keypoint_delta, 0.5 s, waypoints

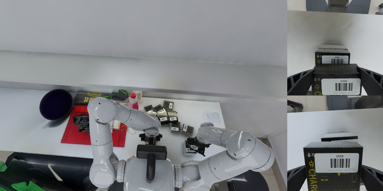R 367 1071 300, 1 100 0, -99 1 12, 74. L 58 1075 331, 0 100 0, -100 0 2, 74. Camera 1226, 1 84 55, 100 -1 0

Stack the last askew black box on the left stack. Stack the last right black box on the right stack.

R487523500459500507541499491 L508519485540499502459500499
